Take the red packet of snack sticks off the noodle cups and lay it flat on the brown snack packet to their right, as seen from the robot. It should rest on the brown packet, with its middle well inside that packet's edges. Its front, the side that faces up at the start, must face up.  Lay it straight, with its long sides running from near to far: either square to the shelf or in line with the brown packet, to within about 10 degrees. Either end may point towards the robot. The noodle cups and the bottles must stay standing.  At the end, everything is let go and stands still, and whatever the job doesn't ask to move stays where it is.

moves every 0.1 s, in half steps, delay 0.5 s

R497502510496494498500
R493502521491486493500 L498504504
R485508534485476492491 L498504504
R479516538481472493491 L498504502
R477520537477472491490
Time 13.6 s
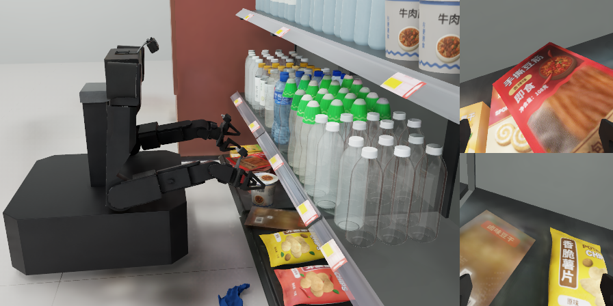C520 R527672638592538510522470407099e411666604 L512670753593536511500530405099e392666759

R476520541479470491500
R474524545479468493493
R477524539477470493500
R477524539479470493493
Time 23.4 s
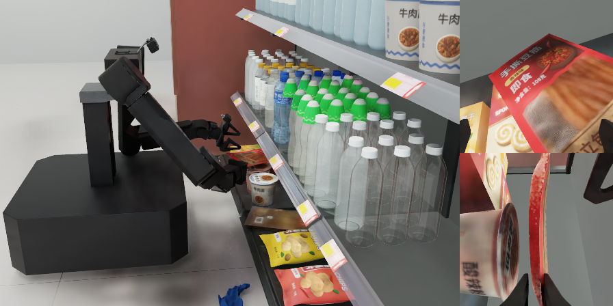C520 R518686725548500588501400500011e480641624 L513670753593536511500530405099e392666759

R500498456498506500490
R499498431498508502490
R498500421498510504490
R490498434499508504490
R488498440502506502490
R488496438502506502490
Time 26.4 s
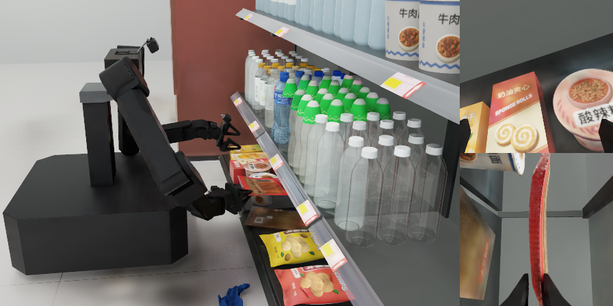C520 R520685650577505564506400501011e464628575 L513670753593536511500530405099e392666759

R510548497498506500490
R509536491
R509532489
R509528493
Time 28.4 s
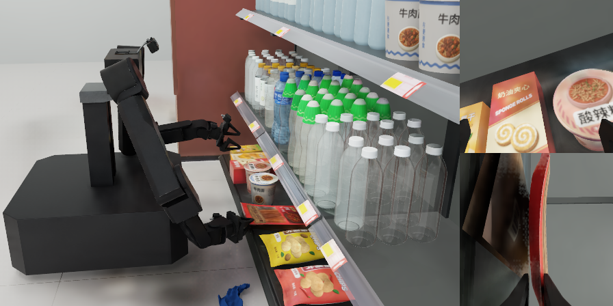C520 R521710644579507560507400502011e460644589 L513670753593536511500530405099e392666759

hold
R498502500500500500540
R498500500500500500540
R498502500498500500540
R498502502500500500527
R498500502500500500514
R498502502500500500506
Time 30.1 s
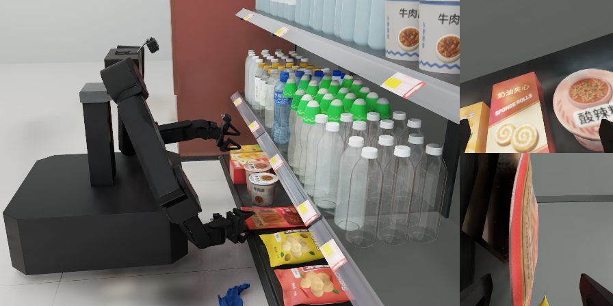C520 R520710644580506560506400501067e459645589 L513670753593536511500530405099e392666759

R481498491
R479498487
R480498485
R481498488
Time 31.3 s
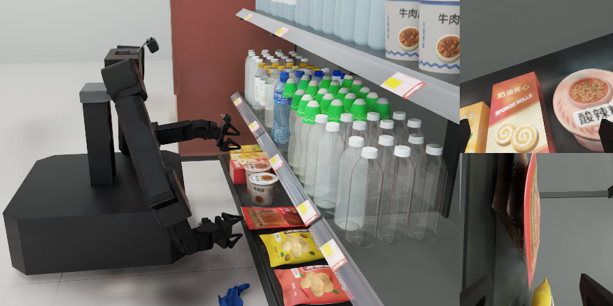C520 R511711636581505559506400501067e454644584 L513670753593536511500530405099e392666759

hold
hold
hold
hold
hold
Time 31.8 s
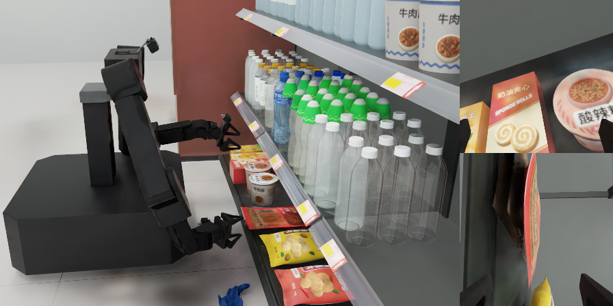C520 R510710636580506559507400501067e454644583 L513670753593536511500530405099e392666759

hold
hold
hold
hold
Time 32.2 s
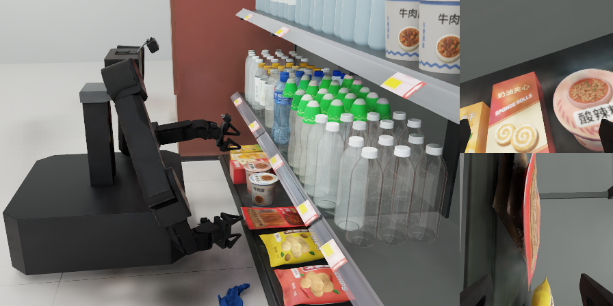C520 R510710636580506559507400501067e454644583 L513670753593536511500530405099e392666759

hold
hold
hold
hold
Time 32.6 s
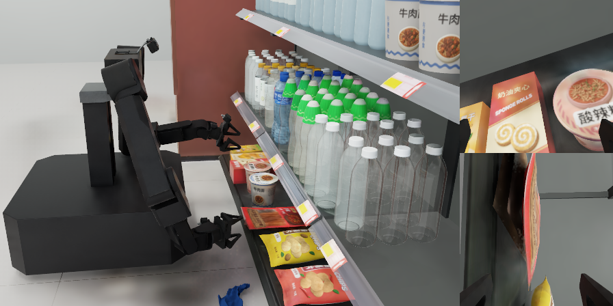C520 R510710636580506559507400501067e454644583 L513670753593536511500530405099e392666759

hold
hold
hold
hold
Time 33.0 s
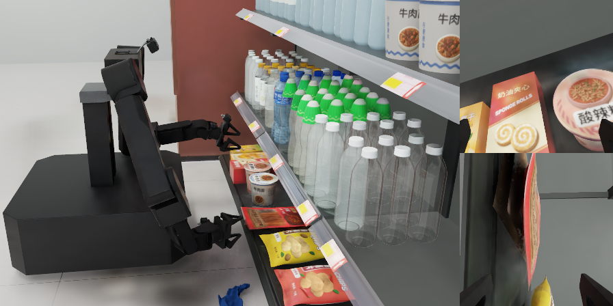C520 R510710636580506560507400501067e454644583 L513670753593536511500530405099e392666759

done
